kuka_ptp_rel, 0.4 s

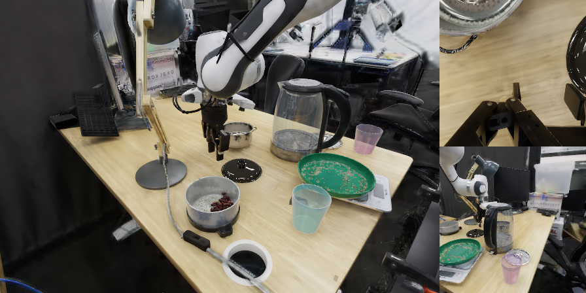R joints 2 53 9 -86 -10 138 -63, 695 114 27, 0 0 -100, -97 23 0, 54. Camera 209 526 406, 66 -58 -49, -67 -74 -2

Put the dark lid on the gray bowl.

PTP_REL {A1 -1.22, A2 -9.93, A3 0.58, A4 -12.47, A5 0.53, A6 2.53, A7 0.19}
GRIP(54.7)
